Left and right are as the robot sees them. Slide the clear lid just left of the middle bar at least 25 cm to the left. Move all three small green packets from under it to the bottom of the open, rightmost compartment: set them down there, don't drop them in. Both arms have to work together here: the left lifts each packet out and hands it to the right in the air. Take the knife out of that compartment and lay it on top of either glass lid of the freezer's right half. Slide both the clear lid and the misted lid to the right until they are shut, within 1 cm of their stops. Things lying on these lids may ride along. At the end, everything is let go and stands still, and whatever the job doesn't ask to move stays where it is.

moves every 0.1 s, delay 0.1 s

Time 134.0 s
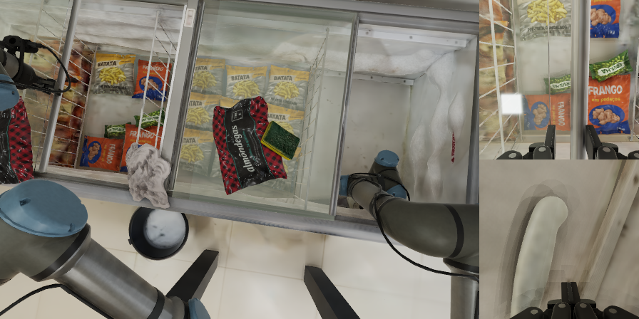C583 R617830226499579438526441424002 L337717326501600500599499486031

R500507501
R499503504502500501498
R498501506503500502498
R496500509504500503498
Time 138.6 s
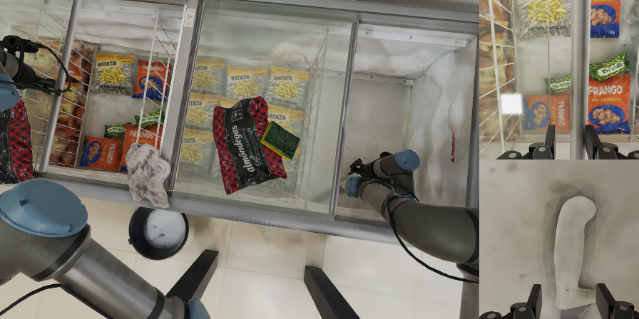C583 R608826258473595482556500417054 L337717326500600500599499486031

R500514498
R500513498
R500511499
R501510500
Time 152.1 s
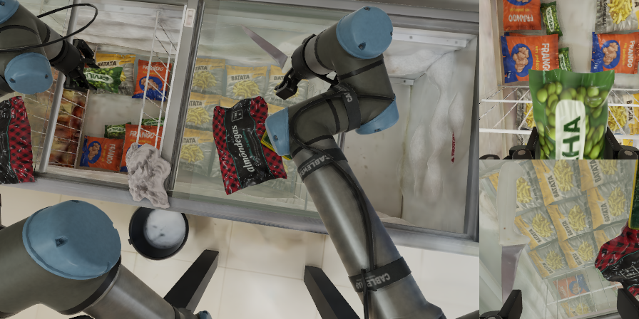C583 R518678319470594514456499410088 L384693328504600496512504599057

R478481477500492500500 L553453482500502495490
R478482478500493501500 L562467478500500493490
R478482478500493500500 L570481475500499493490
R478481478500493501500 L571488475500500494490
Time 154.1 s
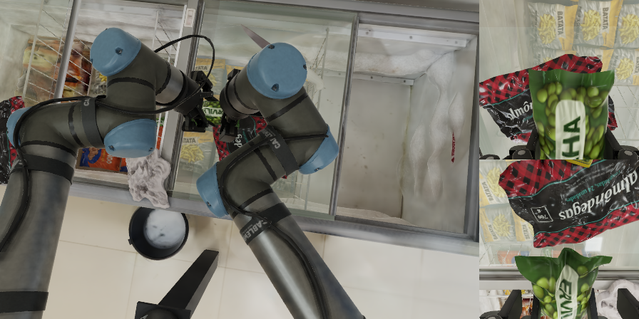C583 R481670293465594505487500401088 L475675295534594494514501599057

R499516499 L499498500
R499508499
hold
hold
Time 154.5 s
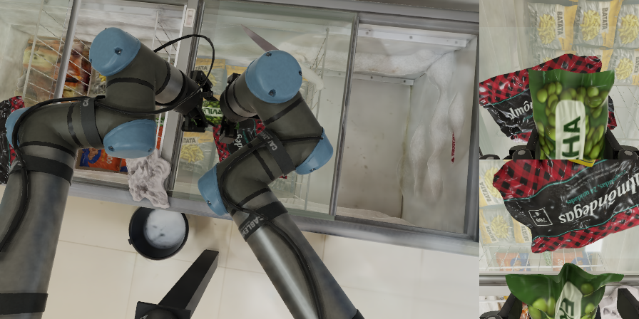C583 R481674293466594504487500401088 L475675294534594495514501599057

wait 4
R500500500500500500460
R500500500500500500460
R500500500500500500460
R500500500500500500460
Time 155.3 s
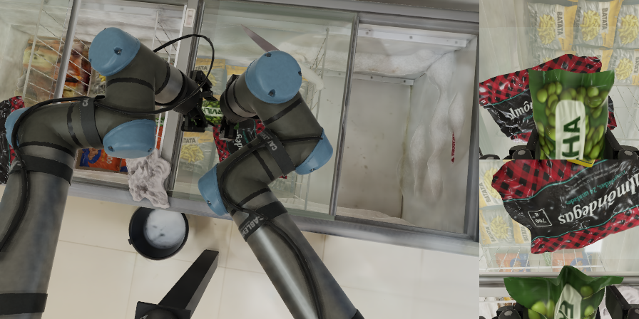C583 R481674293466594505487500401058 L474675294534594494514501599057

R500500499499500500460
R500500499499500500460 L501499502
R500501499499500500460 L501499502
R500501499500500500460 L501499502
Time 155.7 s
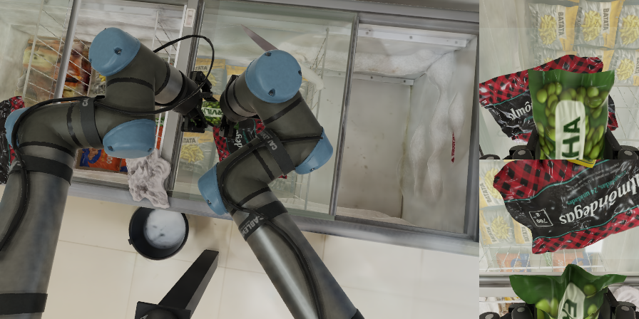C583 R481674293466594505487500401056 L474675294534594494514501599057

L501500502
L501500502
hold
hold
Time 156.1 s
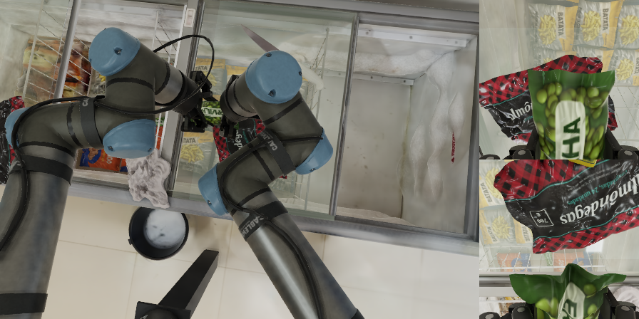C583 R481674294466594505486500401056 L474675294534594494514501599057

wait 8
L501500501500500500520
L501500501500500500520
L501500501500500500520
L501500500500500500514
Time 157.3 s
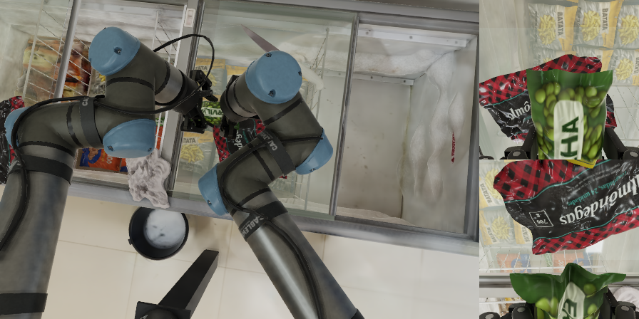C583 R481675293466594505486500401056 L474675295534594495514500599074

hold
hold
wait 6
R514501498 L494491501
R528504496 L488481502
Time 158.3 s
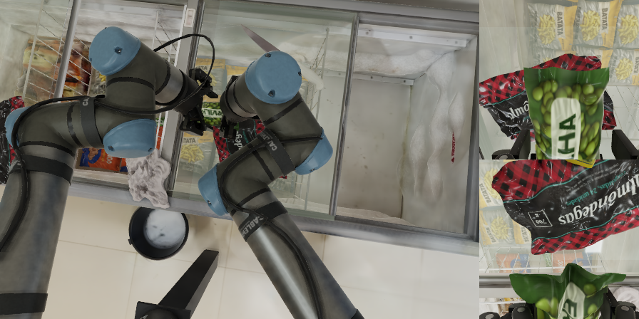C583 R481675293466594504487500401056 L475675294534594494514501599077

R542506496 L479474505501499501500
R544506496 L475475506
R555505496 L465484510500497503500
R563504496500500499490 L459492513499497504500
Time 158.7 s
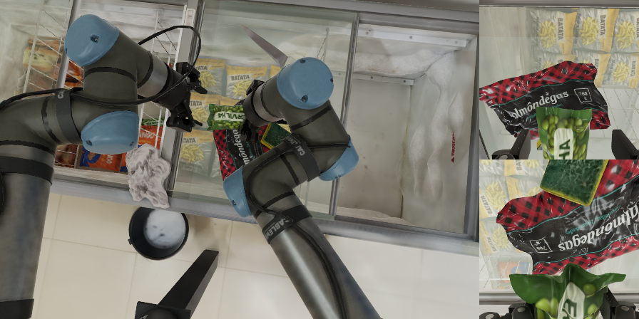C583 R497677291466594504487500401056 L466667296533594495513501599077

R572503498 L450504517498495506500
R575503498500500498490 L446511519498494507500
R577503498 L442516521498493507500
R577502497500500498490 L442516521498494507500
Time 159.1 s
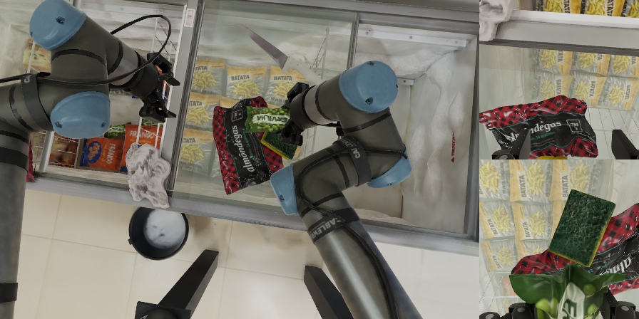C583 R524679290468595504487500401056 L448670303525597494505505600077

R577502497 L442517520498494507500
R577502497500501498490 L443516520498494508500
R576503497500501498490 L443516520498494507500
R576503497 L443516521498494507500
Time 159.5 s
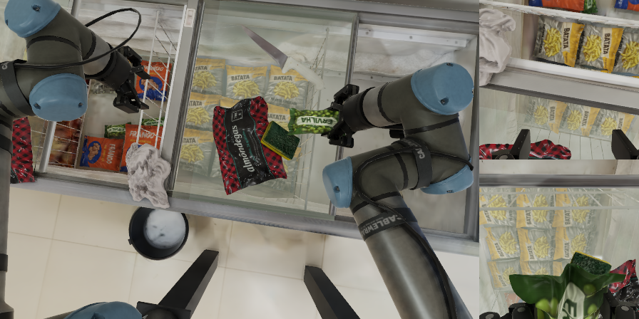C583 R552680288470595504486500401056 L427676310517598493497507600077

R577503497500500498490 L443517520498494507500
R578503497 L443517520498493508500
R577505498499500498490 L442517520498493508500
R577506499500500498490 L443518519498493507500
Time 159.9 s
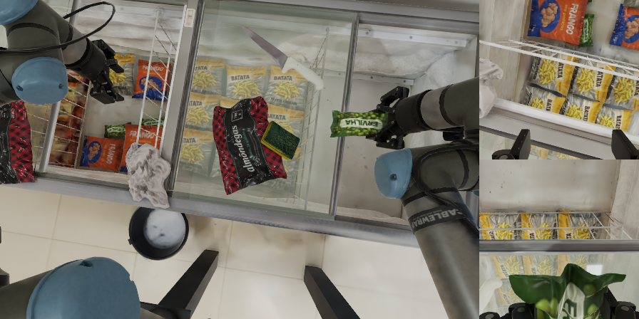C583 R580681287472596504486500401056 L406682317508599491488509599077

R571519502500500498490 L445522518498494507500
R568531503500500498490 L447525518498494507500
R551550508499500500490 L455534516498495506500
R538561510498500501490 L462540514499496505500
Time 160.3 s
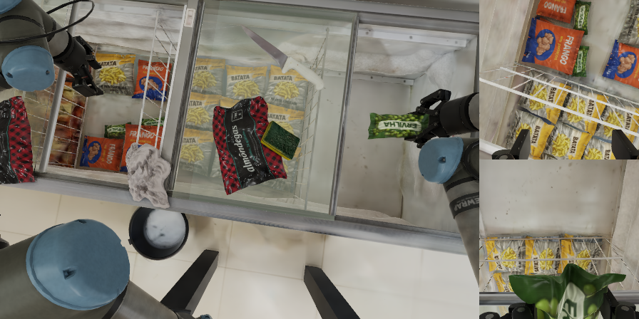C583 R601689287473596503487499401056 L390690323501599489481511598077

R519571513498501503490 L475548510499498503500
R511573514498501503490 L483550507
R504575514499500503490 L492553504
R503575514499500502490 L494554502
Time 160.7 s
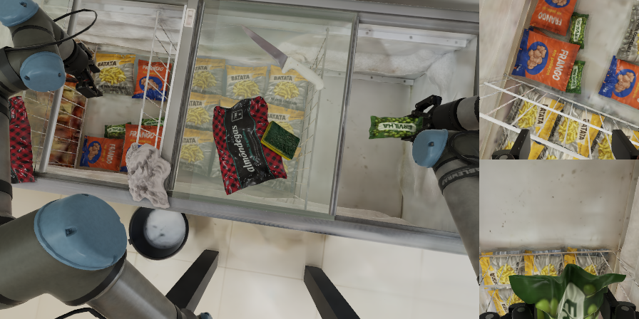C583 R608717292470595501486496401056 L381709327498599488478511597077

R502575514499500502490 L497555502
R501574514498500503490 L497555502
R500575513498500503490 L498556501
R498575513498500503490 L498556501
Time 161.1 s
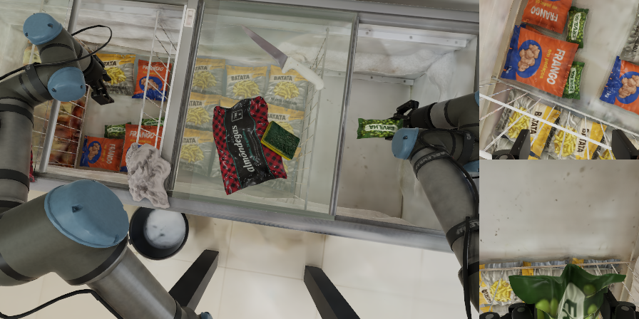C583 R608745297467594498487494401056 L380729328498599488478511597077

R494572511500500503490 L498555501
R492569511502500505490 L498555502
R489566509504500506490 L498555502
R488565509504500506490 L498555502
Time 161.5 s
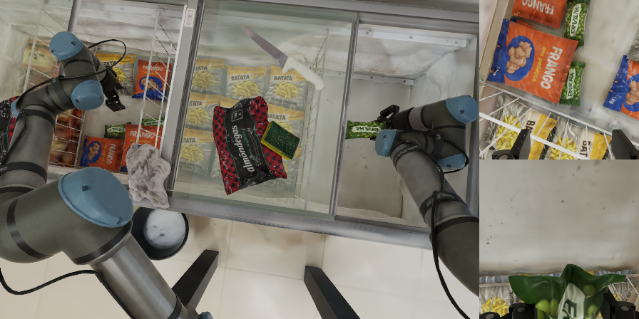C583 R605770301462592500487495401056 L380750328498599488478511597077

R486564508504501506490 L498554502
R484563508503501506490 L498554502
R483564507503500506490 L497554502
R483563507504500506490 L497555502
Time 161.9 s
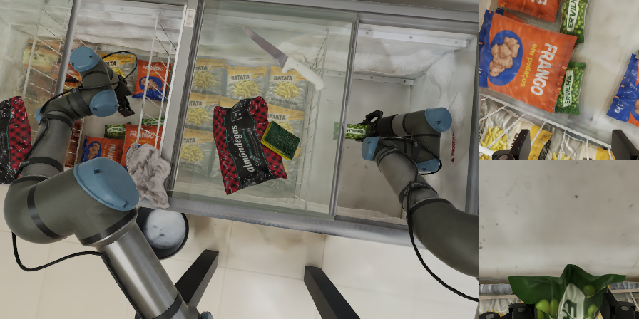C583 R600793304455589504487498401056 L380770329498599488478511597077

R485564506504500506490 L497552502
R485564506504501506490 L496550502
R489552505503500505490 L496540501
R492541503503501505490 L495533501
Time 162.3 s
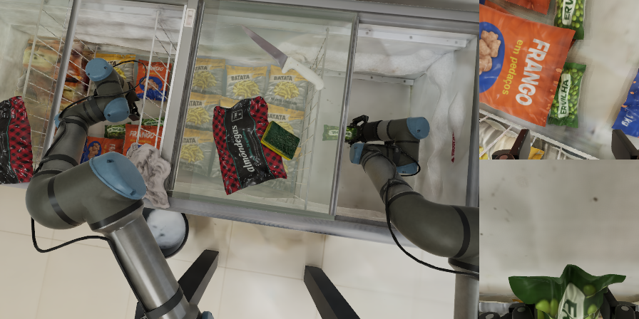C583 R594815306448585509487502401056 L379788329498599488478511597077

R497520502 L496517501
R500510500 L497507501
R501500500
hold
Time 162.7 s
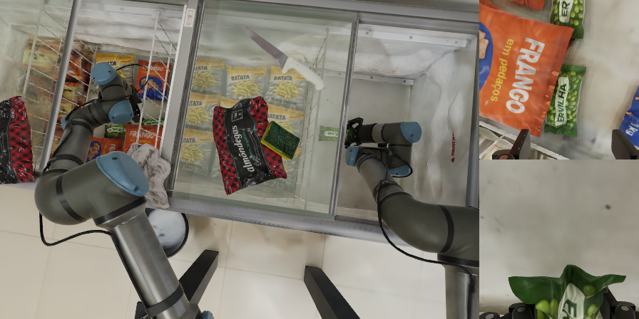C583 R593820306446584510486503401056 L378792329498599488478511597077

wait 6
R501505501500499499490 L499510497500500497485
R501510501 L499519493500501495485
R500514501 L496534492500501493486
R499515499 L495541494500502493500
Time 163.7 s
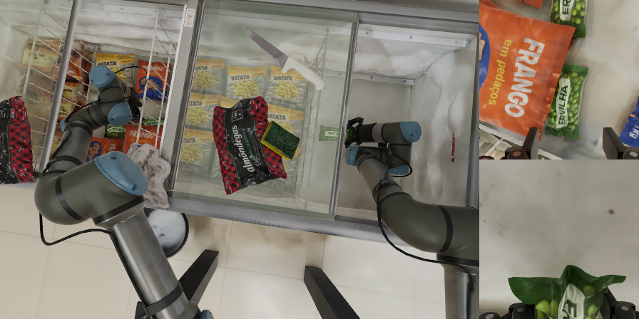C583 R594822307447584510487504401056 L378796328502599488479512597062

R499514499 L497541497499502494500
R499514499 L503535498499503495500
R499512499 L513528498499503499500
R499511499 L520526498499503501500
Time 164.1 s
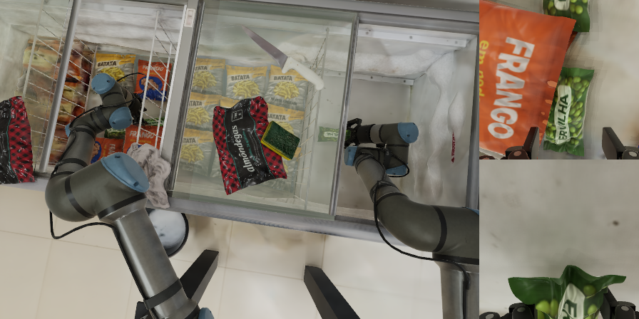C583 R594827307447584510487504401056 L378811327508599487483514598062

R499507499 L516516499
R499504499 L508508499
R499502499
R499502499
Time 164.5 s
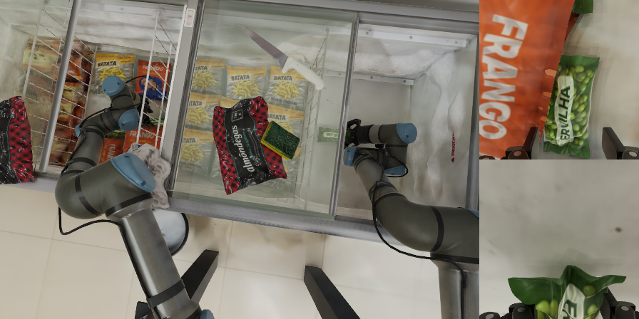C583 R594829307447584510487504401056 L382815327506599486485514598062

R499502499
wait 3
L501502499
R500501500 L501503499
L500503499
R500501500 L500503499
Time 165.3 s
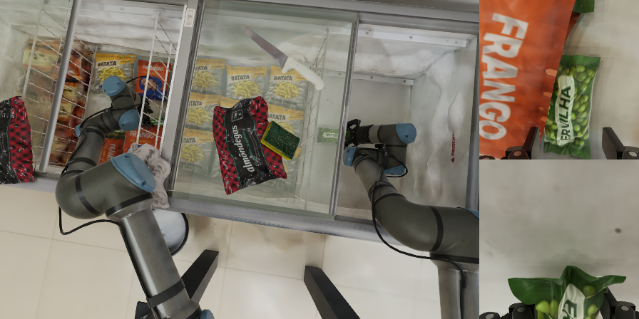C583 R594829307447584510487503401056 L382815326506599486485515598062

R499501499 L500502500
R499502499 L500503500
R500502500 L500503500
R500502499 L499503500
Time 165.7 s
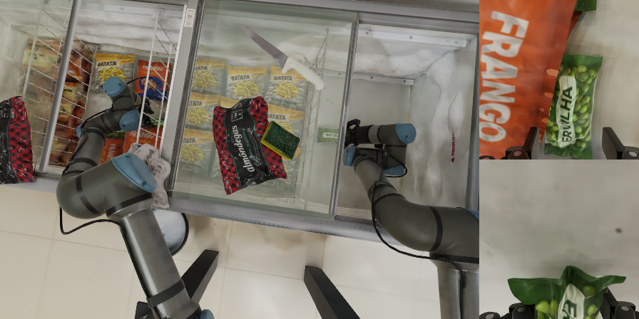C583 R593830306447584510487503401056 L382817326506599486485515598062

hold
R500501500 L499502501
R500501500 L499502501
R500502500 L499503500
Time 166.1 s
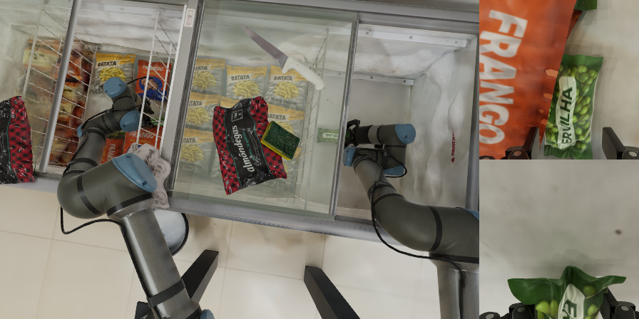C583 R593830306447584510487504401056 L382817326506599486485515598062

L500502500
L500503500
R500501501 L499503500
L499503500
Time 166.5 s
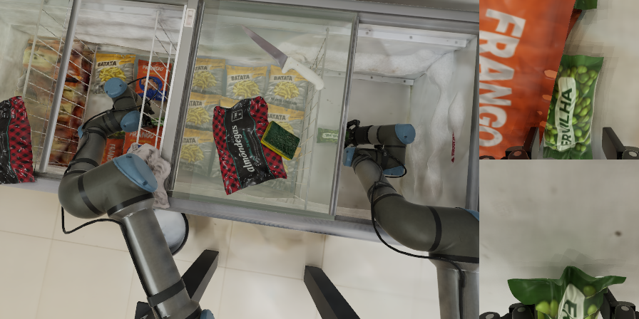C583 R593830306447584510487503401056 L382818326506599486485515598062

R500501500 L499502500
hold
R500501499 L499501500
R500501500 L499502500
R500502500 L499503500
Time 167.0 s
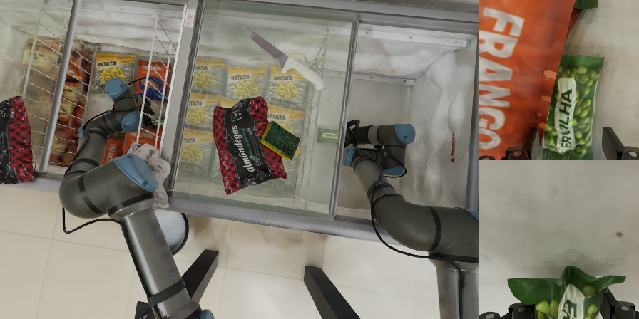C583 R593830306447584510487503401056 L382819326506599486485515598062

L499503500
L499503500
R500501500 L499503500
L499503500
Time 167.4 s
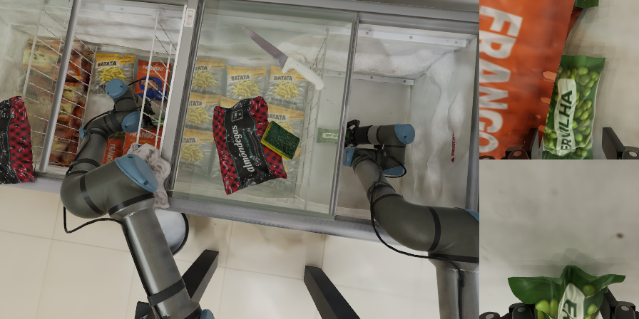C583 R593831306447584510487503401056 L382820326506599486485515598062

R500502500 L500502499
L499501500
L499501500
L499502500
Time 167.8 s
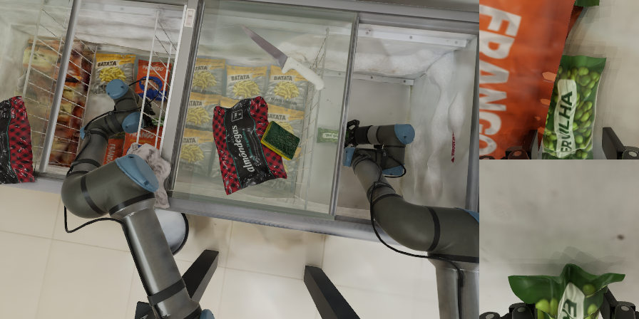C583 R593831306447584510487503401056 L382821326506599486485515598062

L499503500
R500501500 L499503500
L500503500
L500503500
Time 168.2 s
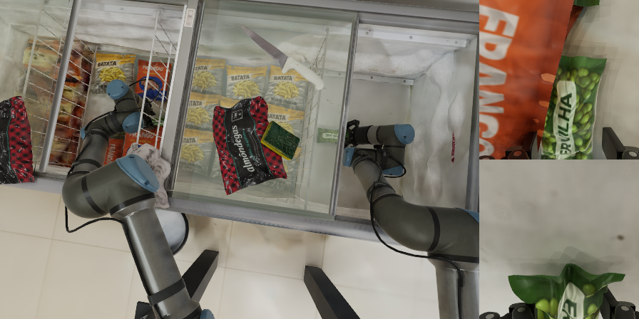C583 R593832306447584510487503401056 L382822326506599486485515598062

L500503500
R500501500 L499502500
hold
L499502500
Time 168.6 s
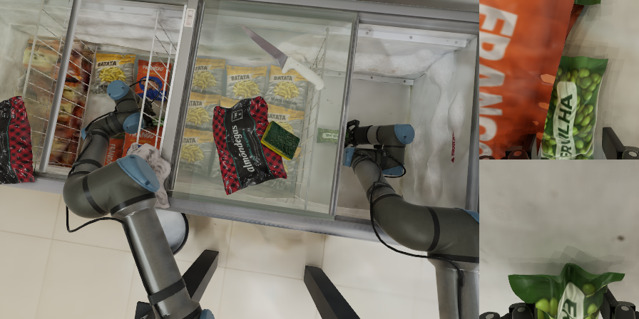C583 R593832306447584510487503401056 L382823325506599486485515598062

L500502500
L500503500
L500502500
L500503500
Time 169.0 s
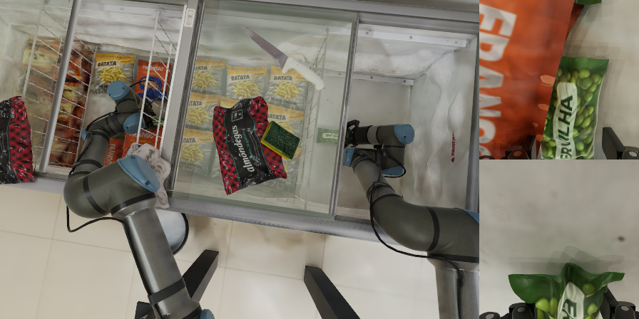C583 R593832306447584510487503401056 L382824325506599486485515598062

L499503500
L499503500
hold
L500502500
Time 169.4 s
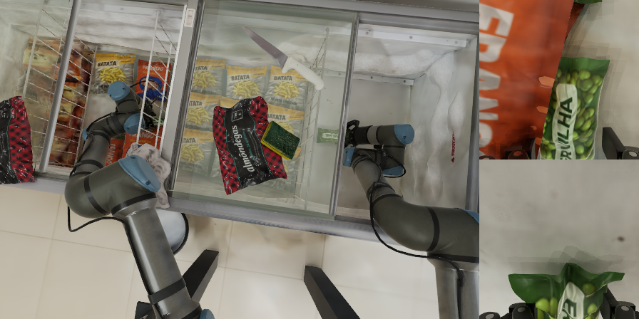C583 R593832306447584510487503401056 L382825325506599486485515598062

L500502500
L500503500
L500503500
L500502500
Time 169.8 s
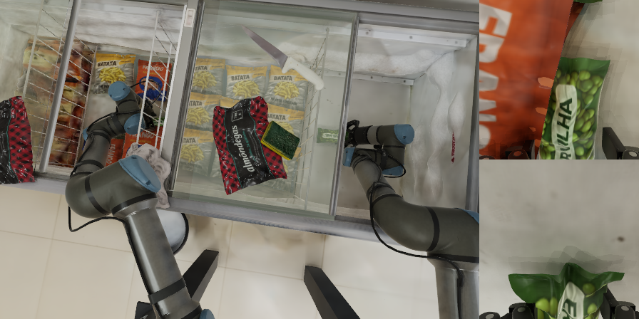C583 R593832306447584510487503401056 L382825325506599486485514598062

L500502499
L500502499
L500502499
hold
hold
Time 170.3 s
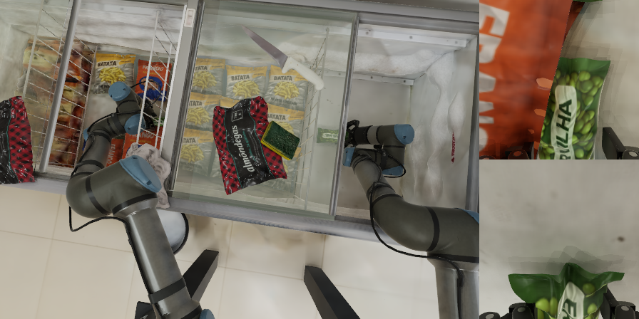C583 R593832306447584510487503401056 L382826325506599486485514598062

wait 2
R500500500499501500522 L500501500500500500460
R500500500499501500522 L500501500500500500460
R500500500500500500522 L500500500500500500460
R500500500500500500515 L500500500500500500460
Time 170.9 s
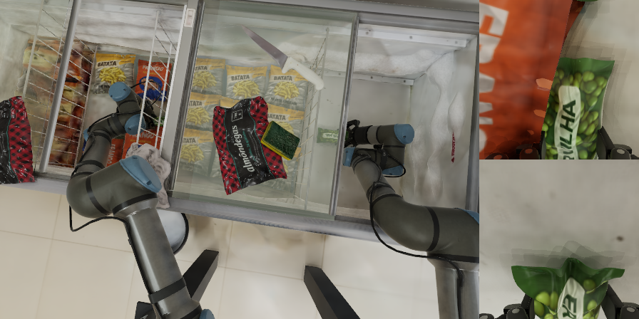C583 R593832306447584510486503401075 L382826325506599486485514598048

L500500500500500500460
L500500500500500500460
hold
hold
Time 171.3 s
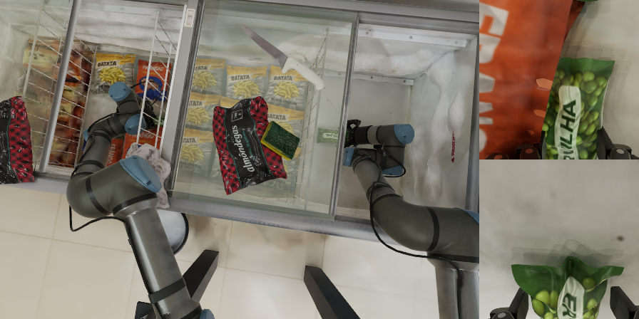C583 R593832306447584510486503401078 L382826325506599486485514598048

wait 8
R501485500500499499510 L500497502500503500490
R502471500500499499510 L500495504501506499490
R503459501500499499510 L501490508502511499490
R503459502501499499500 L501485512503513498490
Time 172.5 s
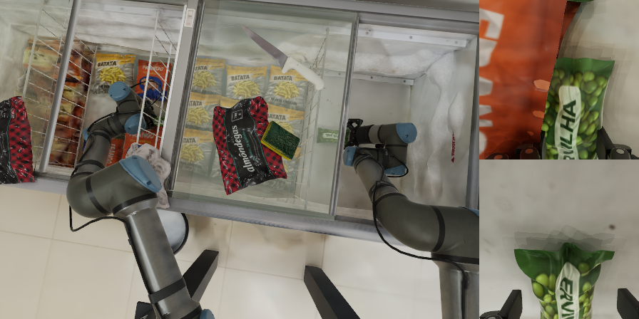C583 R594824306447585509487502401088 L382826325507599486491514599048

R507449499499498497500 L500475514503513499490
R511439496498497495500 L500469513503511499490
R516427494496497493500 L495459510502507498490
R518425493497497492500 L491453506501503496490
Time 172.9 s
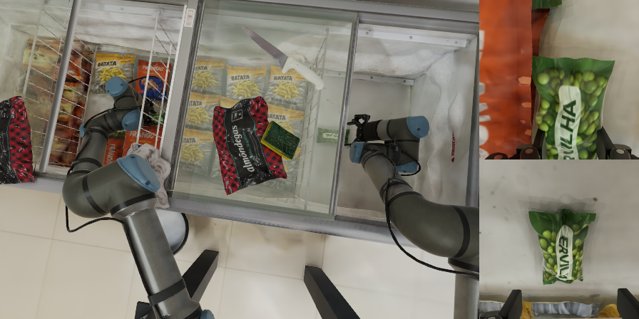C583 R597804304452587505490500400088 L382817329507599488506511599048

R520422492496497492500 L498436503501501498490
R521422492496497493500 L509423501501502503490
R520421491496497493500 L513418502501502504490
R519421491496497492500 L510422504501502503490
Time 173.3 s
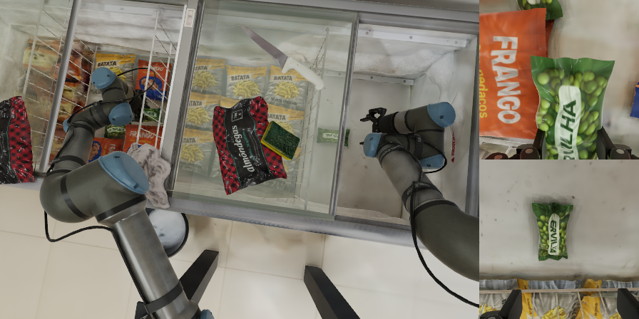C583 R604776301460592498494495400088 L383792329506599488508511599048

R514421489498498494500 L504426505
R510421489499500496500 L503427505501502501490
R504422487501501499500 L499429503
R503421487502503499500 L498430502501502500490
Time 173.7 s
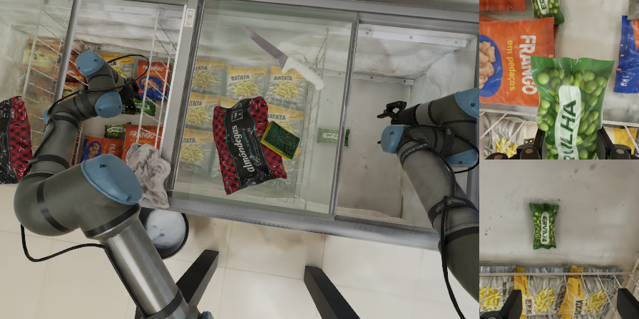C583 R607748297465594496494493400088 L384767330505599489510511599048

R500421485502503500500 L497429501
R498421485502503500500 L495429501
R497422485502502500500 L496428501501501499490
R497422485502502500500 L496427500
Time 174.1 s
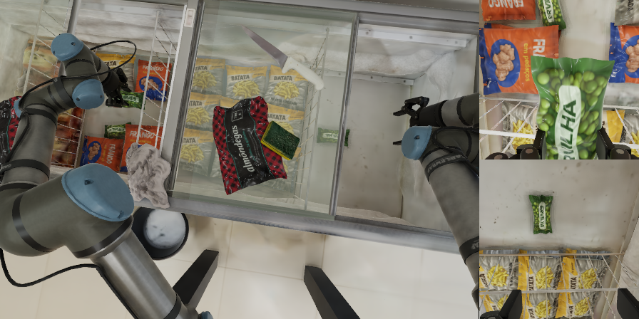C583 R607719292466594499491496400088 L383743330506599489511510599047

R496422485502502500500 L496426501
R496422485502503500500 L496426501
R487424486502503499500 L497426501501501500490
R479426487502503499500 L497425500
